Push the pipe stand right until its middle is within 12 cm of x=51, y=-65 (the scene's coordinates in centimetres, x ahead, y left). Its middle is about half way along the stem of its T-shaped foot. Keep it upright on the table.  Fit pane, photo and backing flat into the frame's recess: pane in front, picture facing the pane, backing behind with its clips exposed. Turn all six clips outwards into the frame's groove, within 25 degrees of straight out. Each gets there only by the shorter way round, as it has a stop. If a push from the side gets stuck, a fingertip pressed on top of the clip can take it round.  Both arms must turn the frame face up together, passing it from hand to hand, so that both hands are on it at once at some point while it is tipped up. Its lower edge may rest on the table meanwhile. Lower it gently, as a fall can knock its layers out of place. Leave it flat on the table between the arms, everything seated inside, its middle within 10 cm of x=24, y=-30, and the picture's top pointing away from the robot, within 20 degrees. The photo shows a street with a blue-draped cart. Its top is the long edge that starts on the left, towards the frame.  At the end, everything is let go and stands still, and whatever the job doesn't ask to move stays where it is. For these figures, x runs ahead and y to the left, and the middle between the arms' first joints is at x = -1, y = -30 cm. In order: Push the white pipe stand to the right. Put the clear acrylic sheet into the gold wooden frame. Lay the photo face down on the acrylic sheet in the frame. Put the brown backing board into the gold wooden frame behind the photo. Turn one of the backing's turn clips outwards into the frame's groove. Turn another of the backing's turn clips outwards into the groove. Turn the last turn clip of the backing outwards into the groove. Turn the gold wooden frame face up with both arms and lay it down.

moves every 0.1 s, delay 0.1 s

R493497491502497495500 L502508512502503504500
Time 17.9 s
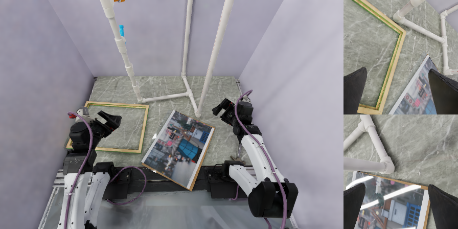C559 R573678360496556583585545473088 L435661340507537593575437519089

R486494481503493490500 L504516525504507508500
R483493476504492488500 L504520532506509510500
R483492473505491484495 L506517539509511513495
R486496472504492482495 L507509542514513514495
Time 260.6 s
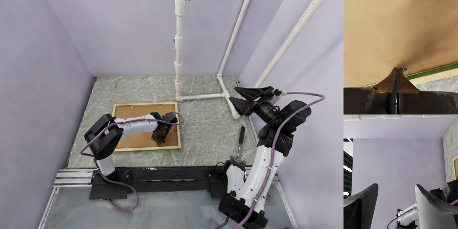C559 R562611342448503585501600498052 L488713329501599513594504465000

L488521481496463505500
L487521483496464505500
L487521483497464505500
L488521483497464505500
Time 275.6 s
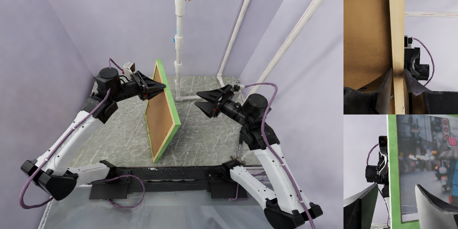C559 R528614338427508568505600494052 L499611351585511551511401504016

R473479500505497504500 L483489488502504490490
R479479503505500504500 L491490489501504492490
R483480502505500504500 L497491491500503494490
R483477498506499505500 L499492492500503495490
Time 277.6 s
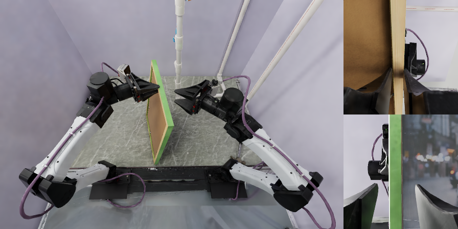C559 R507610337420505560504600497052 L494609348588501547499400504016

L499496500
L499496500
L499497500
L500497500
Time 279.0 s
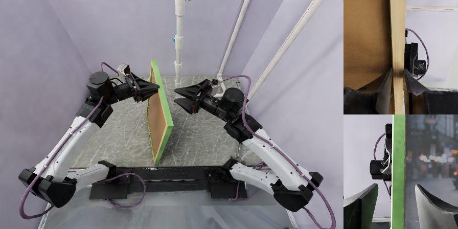C559 R507609337420503560503600498052 L494609348588502547500400504016

L500498500
L500498500
L500498500
L500498500
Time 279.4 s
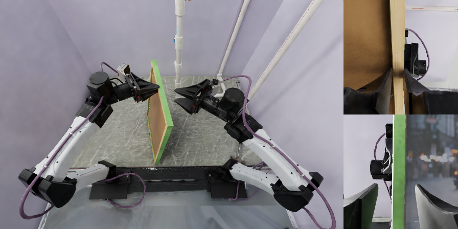C559 R507609337420503560503600498052 L494609348588502547500400504016

L500498500
L500498500
L500498500
hold
hold
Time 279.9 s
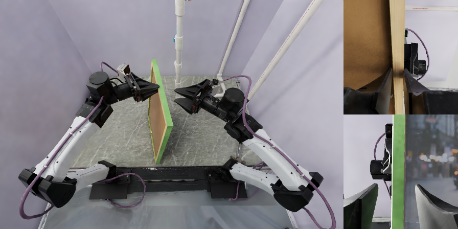C559 R507609337420503560503600498052 L494608348588502547500400503016

hold
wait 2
R494502502499495504500 L500501500
R488503503498490509500
R483504504498485513500
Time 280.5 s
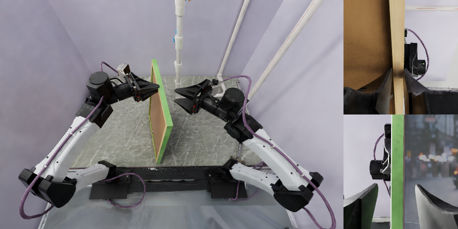C559 R507609337419503559502600498052 L494608348588501547500400503016

R479505505498481515500 L500502500
R480500502499485512494 L500503500
R483491497502489510494 L500503500
R486486492504494507495 L500503500
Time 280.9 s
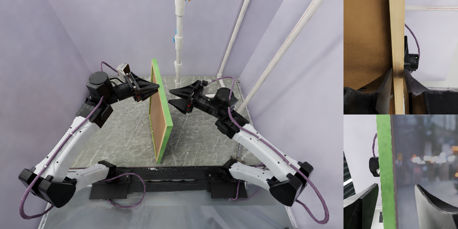C559 R502613339413498549493599491049 L494608348588501547500400502016

R489487493504496505500 L500503500
R488492494503497503500 L500503500
R489494499502499502494 L500503500
R490493500502500502494 L500503500
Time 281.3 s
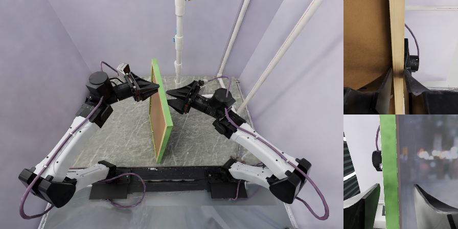C559 R499612337411495544490599492046 L494608348588501547500400502016

R493491501503501503489 L500503500
R495491502503501502493 L500503500
R496493502502500502495 L500503500
R496494502 L500502500
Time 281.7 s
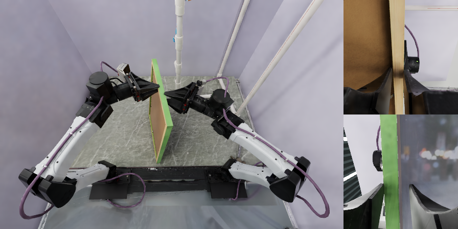C559 R497611336411493545489599492035 L494608348588501547500400502016

R497494502
R497494502
R498494501502500501494
R499494501502500501494
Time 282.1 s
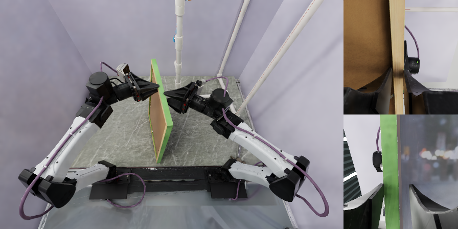C559 R497611337411494545489599492035 L494608348588501548500400502016

R500495500502500501491 L501502499
R500496500502500501492 L502502499
R500496500502500501493 L502503499
R500497500501500501504 L502502499
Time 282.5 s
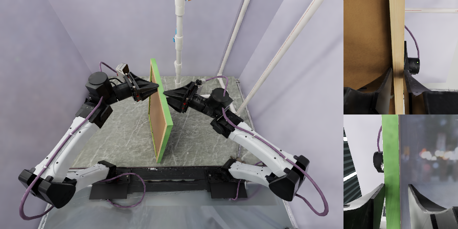C559 R497610337411493545489599493032 L493608348587501549499400502016

R500497500 L502502499
R500497500 L502502499
R501497500501500501490 L502502499
R501498500 L502502499
R501498500 L502502499
R501498500 L502503499
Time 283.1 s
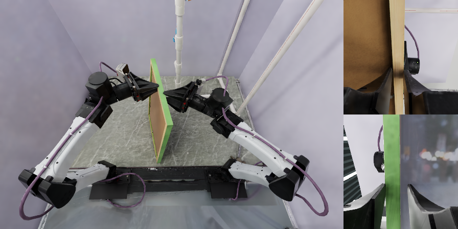C559 R497610337411493545489599494030 L493608348587501549499400503016

R501498500 L502503499
L502502499
L502502499
R501499500501499501480 L502502499
L502502499
L502502499
L502502499
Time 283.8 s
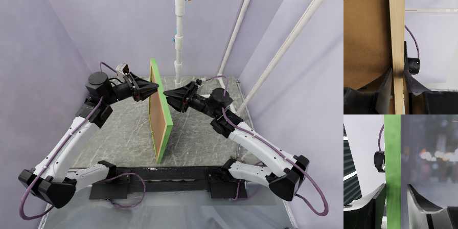C559 R497610337411492545488599494029 L493608348587501549499400503016

L502502499
L502502499
L502502499
L502502499
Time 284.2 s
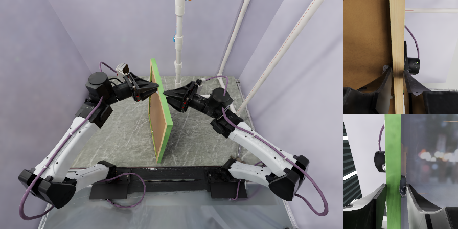C559 R497610337411492545488599494027 L493608348587501549499400503016

L502503499
L502502499
L502502499
L502502499
L502502499
L502502499500501500515
L502502499500501500515
L502502499500501500514
R501498500 L503507499
R502498500 L503508499499502502500
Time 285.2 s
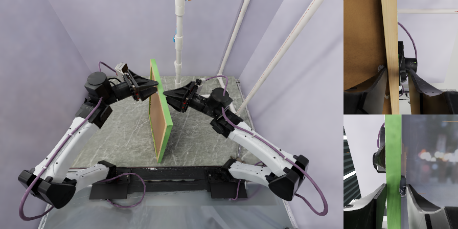C559 R496610337411492545489599495027 L493607349587499550498400502030

R501498500 L503508499499502502500
R501498500 L503507499499502502500
R501498499 L500507499499502502508
R501498499 L496507499499502502508
R500498498 L497508498498502502506
R500498498 L497510499497502502500
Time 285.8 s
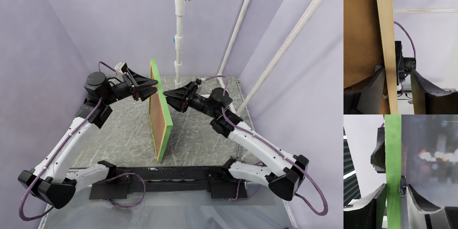C559 R496610337411492544489599495027 L493606348587497549497400500037

R501498499 L498510499497502503500
R502498500 L498510500497501503500
R502498500 L498510500497501503500
R501498499 L498510500497501503500
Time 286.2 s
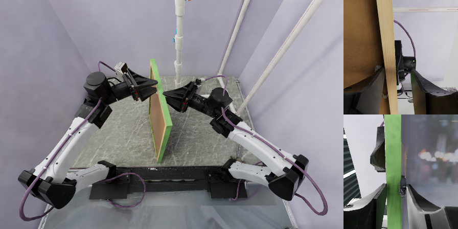C559 R496610337410492544489599495027 L493606348587497549497400500038

R501498499 L498510500497501503500
R501498499 L499510499497501502500
R501498500 L500510500497501502500
R501498501 L500509500497500502500
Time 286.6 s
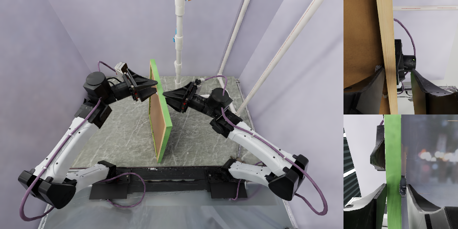C559 R496611336410492543489599495027 L493606348588497548497400500038

R502498501 L500509501497500502500
R502497501 L500509501497500502500
R502498501 L500509501497500502500
R502498501 L500508501497500502500
R502498502 L500508502497500502500
R502498502 L500508502497500502500
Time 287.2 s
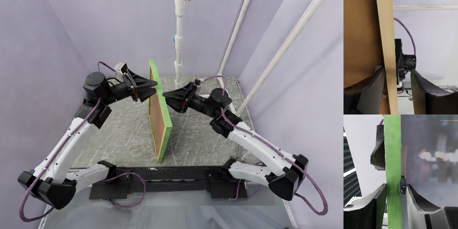C559 R496611336410492542489599494027 L492606347588498548497400500037

R502498502 L501507502497500501500
R502497501 L500504501497500501500
R502498501 L499500501497500501500
R502498501 L496500500497500501500
R502498501 L493499499497500501500
R502498502 L493499499
R502498502 L491499499
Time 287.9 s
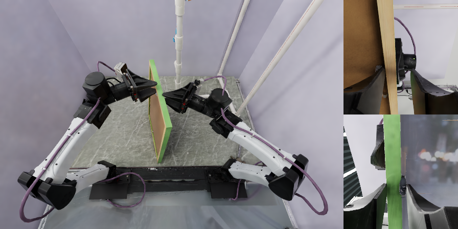C559 R496611336409492542488599493027 L492606347588498547498400500037

R503498503 L489498500
R503498504 L487498500
R504498505501503499490 L488498501498498501500
R502501503502502498480 L494497503498498500500
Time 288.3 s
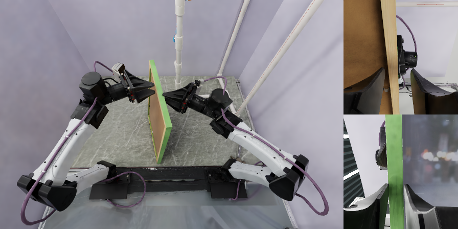C559 R496610336410491544487599492022 L489607345589500545499400502037

R499502498503499497479 L497492505500497499500
R498502497503498497479 L497489508501495498500
R498502497503498497490 L497487509502494497500
R498502497503498497490 L496485510503494497500
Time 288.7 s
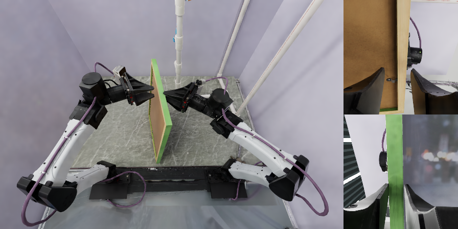C559 R497609337411491546486599491022 L489609344590504542502400505037

R498502497502498498490 L496485510503494497500
R498501497 L497485509503495497500
R499500498 L498486507503496497500
L499489504503498497500
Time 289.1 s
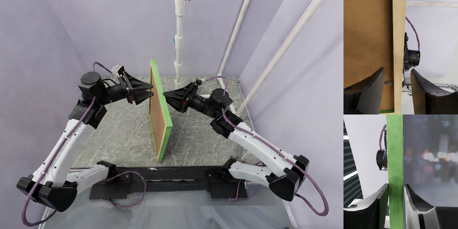C559 R496610337411492545488599494022 L489608345589503545501400505037

L500495503
hold
L501502501
L500503500
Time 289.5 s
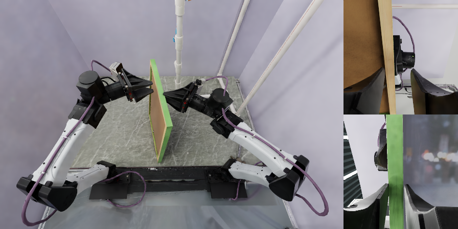C559 R496610337411492544488599494022 L488605346588499547498400502037

L500503499
L500503499
L500503499
L500503499
L500502499
L500503499
L500503499
L500502499
L500503499
L500502499
L500502500
L500502499
L500502499
L486502499
L472501498
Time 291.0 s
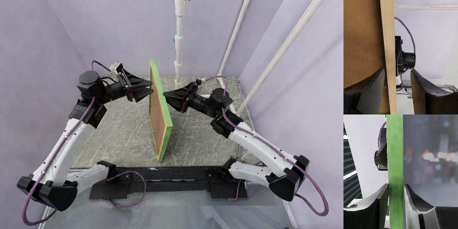C559 R496610337411492544488599494022 L488606347588500547498400502037

L466505509498495503500
L469510517495493505500
L477515522493492507500
R491499498501500498490 L476516527492490508500
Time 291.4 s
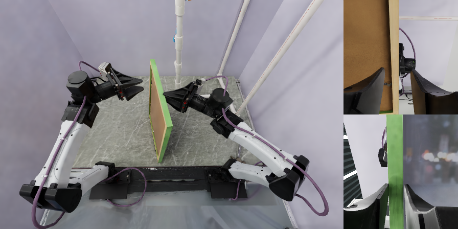C559 R496610337411492544488599494022 L477607351584502555500400504037

R483498496501500495490 L472513529493488509500
R477497494502500494490 L471511527494488509500
R467498493503500491490 L469511524494487509505
R460499491504501489490 L468513522493487509505
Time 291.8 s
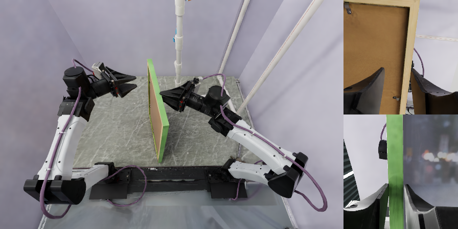C559 R492609336410495544492600494022 L469612360576512564506401512038

R454499491504501487490 L466514521493487509500
R464501492504501489490 L474510516494491507500
R465502492504502489490 L473510513494491507500
R465504492505502489490 L472511511494491508500
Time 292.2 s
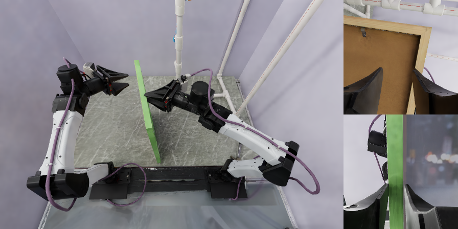C559 R480608334410504543503600496022 L459617366566522572511403520042

R457504490505502487490 L466511512493489509500
R465505492505501489490 L472508510494491507500
R465507492505501488490 L471510507493491507500
R465508491505501488490 L469512504492491507500
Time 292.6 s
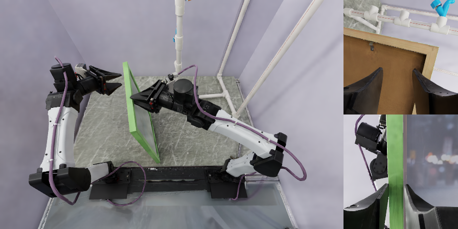C559 R468609331410512543513599499022 L449620370556530577515405527042

R458510489506502486490 L463513504491490508500
R466510489506501488490 L470509504493492507500
R467513489506501487490 L470511501492493507500
R467514489506501487490 L470513497491493507500
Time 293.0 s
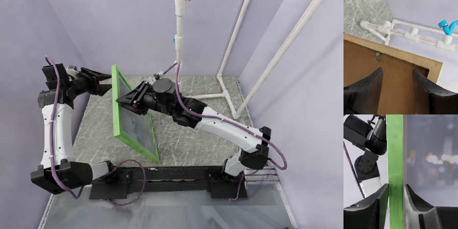C559 R456610328412521543524597501022 L439624371546539580517408535042

R461516489506501485490 L463514496489491507500
R468516488506501487490 L470511496491493506500
R474520489506501485490 L470513493489493506500
R480524490506502483490 L468515489488493506500
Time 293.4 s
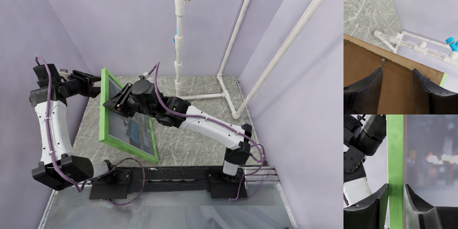C559 R444613326415529544534594504022 L428629371536548580518412545042

R481528492507502481490 L462515487487492506500
R485541492508503475490 L473511490490495505500
R492553493508504470490 L487507493493498503500
R502563499508506467490 L500503495496501502500
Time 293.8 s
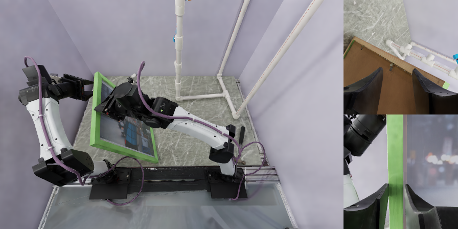C559 R436617323419536546543590507022 L418633368526558577518418555042

R511573505508507464490 L502499497
R518573507507507465490 L502497499
R522579509506506464490 L503496499
R521571508505505468490 L502496500
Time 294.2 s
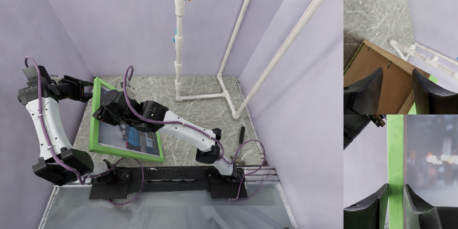C559 R434624322426544550556583510022 L417634367525560576519420557042

R522576508504504467490 L501498500
R520577508504504468490
R521581509504504468490
R519570507504503472490
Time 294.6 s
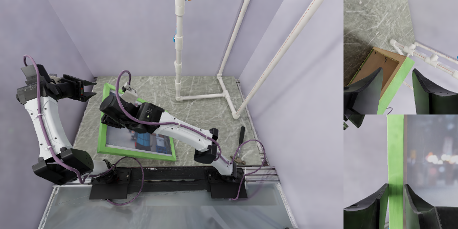C559 R437636324436554554569572509022 L417633367526560576519420557042

R521572508504503471490
R523567509504503472490
R521557508504503476490
R523564509504503474490
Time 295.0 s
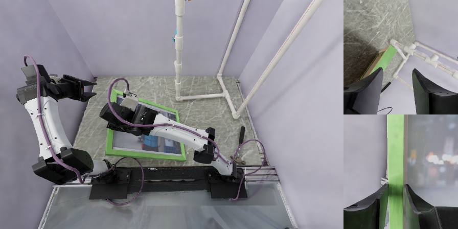C559 R439648326446563556579561508022 L417633367526560575519420557042

R525570511504503472490
R527575512504503471490
R525567511504503474490
R527566512504503474490
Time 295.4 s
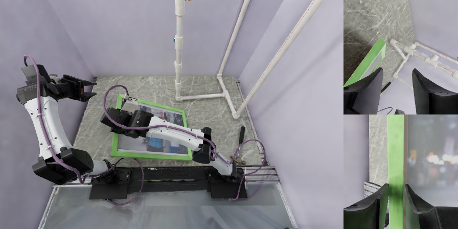C559 R442661327455569557586550507022 L417633367526560575519420557042

R527564513505503474490
R528566515505503474490
R527559514505503476490
R528562513505502475490
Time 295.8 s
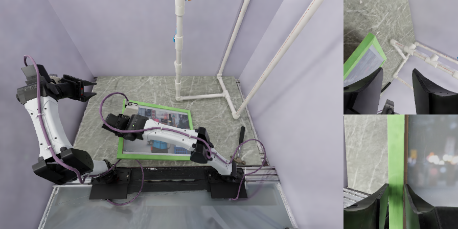C559 R444674329465573558592539506022 L417633367526560575519420557042

R527561513505502475490
R528564512505502475490
R527557511505502477490
R528558510505501476490
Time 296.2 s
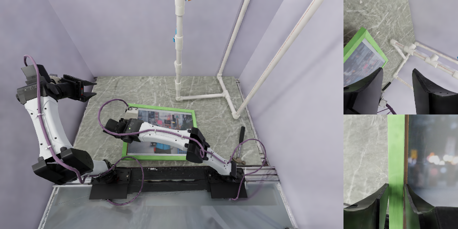C559 R446687331475577559596528505022 L417633367526560575519420557042

R527553510505501477490
R526551510505501478490
R525541509505501480490
R524534508504501482490
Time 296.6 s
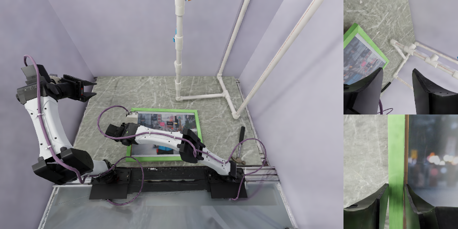C559 R448700332484579560598517505022 L417633367526560575519420557042

R522526507504500484490
R521521506504500485490
R521521506504500485490
R521520506504500485490
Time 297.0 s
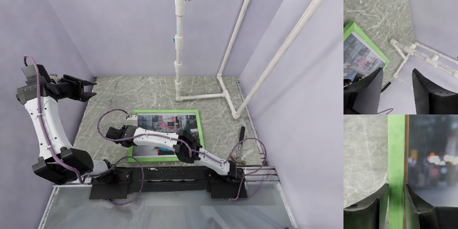C559 R448706332488579560599512505022 L417633367526560575519420557042

R522520505504500485490
R522519505504500485490
R522518504504500485490
R521518504504500485490
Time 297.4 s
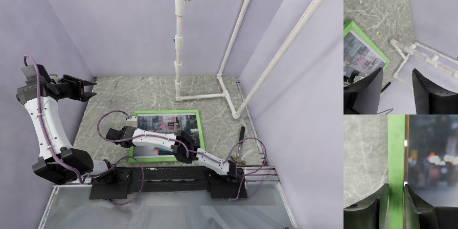C559 R448709333490579560599509504022 L417633367526560575519420557042

R522516503504500485490
R522512503504499486490
R522510503504499487490
R523510502504499487490
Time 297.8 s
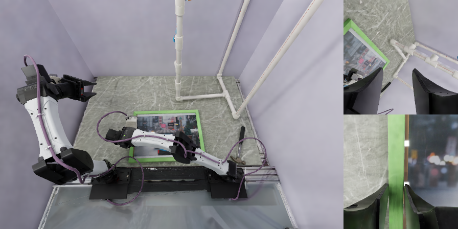C559 R448711333492579560600507504022 L417633367526560576519420557042

R523510502504499487490
R523510502504499487490
R522510502504499487490
R522510502504499488490
R521510502503499488490
R519509501501499489490
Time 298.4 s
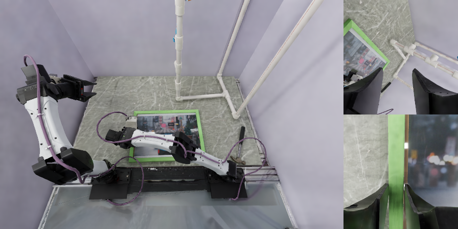C559 R448711334493577563600506504022 L417633367526560576519420557042

R517509500499499490490
R515509499498499491490
R511509498497499493490
R508509497497499495490
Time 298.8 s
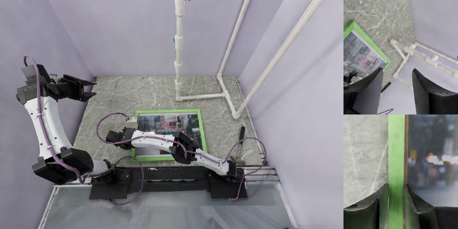C559 R451711335496576565600501504022 L417633367526560576519420557042

R506509497497499496490
R505509497496499497490
R505509497496499497490
R505509497497499497514
R505509497497499497512
